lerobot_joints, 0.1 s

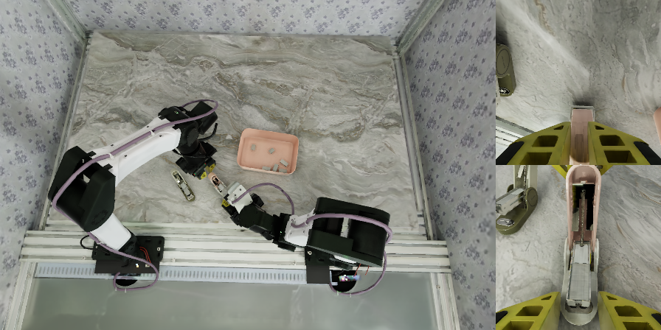R joints 74 99 18 47 22 14, 155 17 17, 56 64 -52, 75 -66 0, 26. L joints -37 102 70 -61 18 -83, 219 89 62, -21 -21 -95, 75 -67 -2, 10. Camera -31 -37 909, 31 0 -95, 3 -100 0
{"right_j1.pos": 74.0, "right_j2.pos": 99.2, "right_j3.pos": 18.3, "right_j4.pos": 47.3, "right_j5.pos": 21.7, "right_j6.pos": 14.3, "right_grip.pos": 28, "left_j1.pos": -36.9, "left_j2.pos": 102.3, "left_j3.pos": 70.1, "left_j4.pos": -60.8, "left_j5.pos": 17.6, "left_j6.pos": -82.8, "left_grip.pos": 10}

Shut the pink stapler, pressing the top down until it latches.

{"right_j1.pos": 74.0, "right_j2.pos": 99.2, "right_j3.pos": 18.3, "right_j4.pos": 47.3, "right_j5.pos": 21.7, "right_j6.pos": 14.3, "right_grip.pos": 0, "left_j1.pos": -39.9, "left_j2.pos": 100.6, "left_j3.pos": 70.5, "left_j4.pos": -61.8, "left_j5.pos": 26.1, "left_j6.pos": -86.5, "left_grip.pos": 9}
